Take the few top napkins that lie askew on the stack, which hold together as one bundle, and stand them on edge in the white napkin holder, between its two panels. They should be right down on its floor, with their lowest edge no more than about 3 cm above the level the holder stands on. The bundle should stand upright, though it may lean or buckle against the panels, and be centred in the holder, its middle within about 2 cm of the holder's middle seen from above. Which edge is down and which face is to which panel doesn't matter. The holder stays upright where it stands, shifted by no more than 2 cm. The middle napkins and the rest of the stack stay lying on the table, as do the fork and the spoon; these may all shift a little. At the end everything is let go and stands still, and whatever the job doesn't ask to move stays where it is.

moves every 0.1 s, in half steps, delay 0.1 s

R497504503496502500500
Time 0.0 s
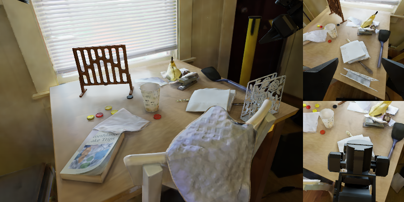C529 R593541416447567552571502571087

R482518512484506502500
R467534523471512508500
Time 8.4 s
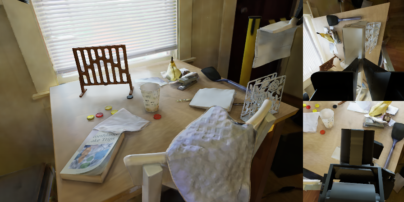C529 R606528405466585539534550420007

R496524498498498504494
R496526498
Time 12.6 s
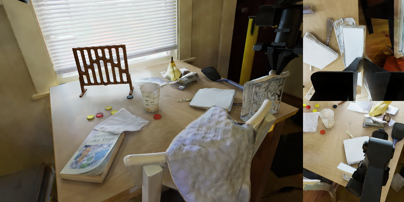C529 R602569408483596480537487408007

R497508501493500497494
R497506501
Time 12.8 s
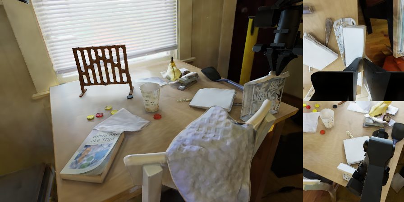C529 R602569409484596478537485408007

hold
hold
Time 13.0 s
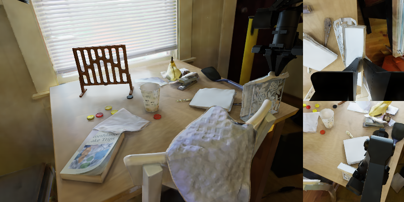C529 R602570409484596477537484408007

hold
hold
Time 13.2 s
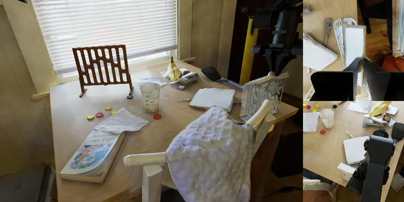C529 R602570409484596476537484408007

R498500504498500499520
R499500508500500500520
R495494511504500502534
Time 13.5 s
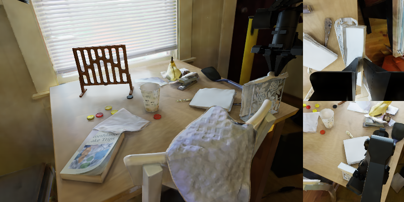C529 R602570409484596476537483409018

R494488510507500505515
R497478507511500509525
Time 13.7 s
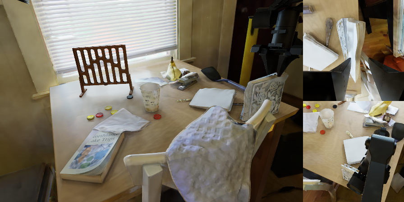C529 R601570410484596477537484408040

R501472503517500511514
R499472502517500511508
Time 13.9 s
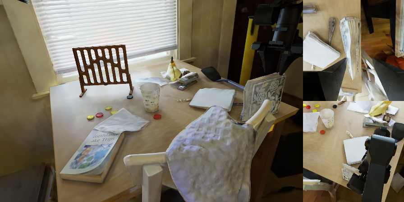C529 R601567411481596481537490408057

R501474498515500510515
R505474493513500510518
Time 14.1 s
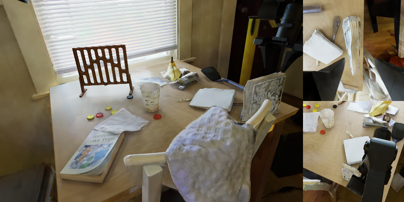C529 R601564411477596487538496407065

R506472491515500510507
R506472491515500510500
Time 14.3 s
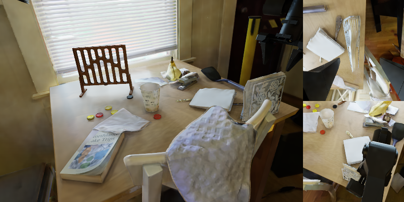C529 R602562410474596492538502407078

R504482495508500507500
R505482493509500506509
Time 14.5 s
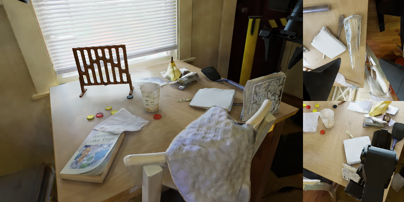C529 R602559409470595496538508408076

R507478492511500509509
R509474489515500510500
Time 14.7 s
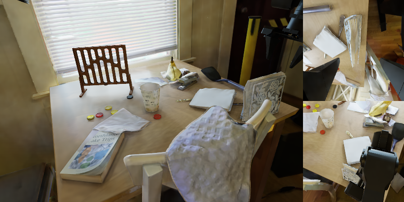C529 R603558408468595498537511408084

R509474489515500510500
R503484493509500506500
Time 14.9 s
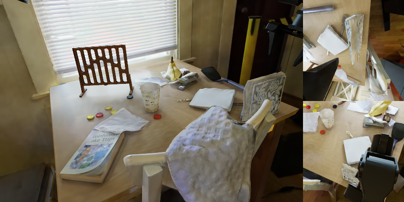C529 R604555407465594503537517409085

R501494498
hold
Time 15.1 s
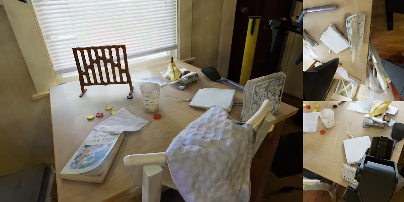C529 R604554407463593506537520409085

hold
hold
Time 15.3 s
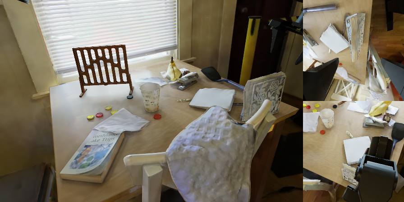C529 R604554407463593506537520409085

hold
hold
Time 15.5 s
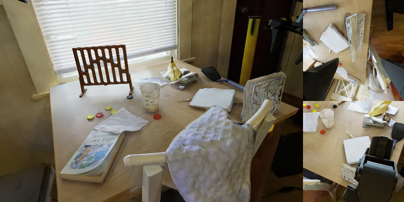C529 R604554407463593506537520409085

hold
hold
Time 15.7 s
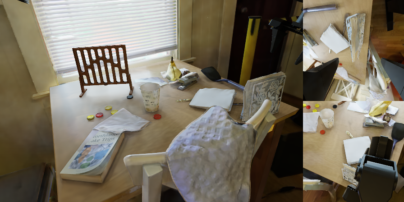C529 R604554407463593506537520409085

hold
hold
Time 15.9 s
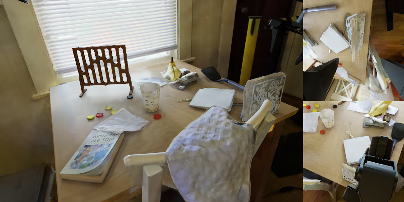C529 R604554407463593506537520409085

hold
hold
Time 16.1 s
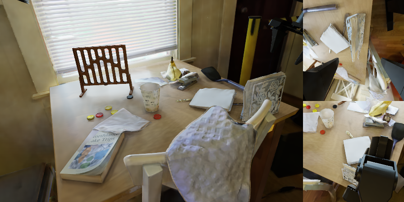C529 R604554407463593506537520409085

hold
hold
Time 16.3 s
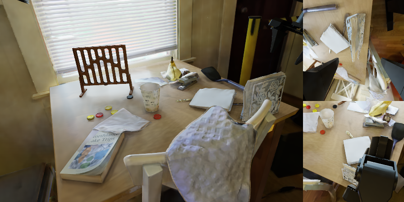C529 R604554407463593506537520409085

done
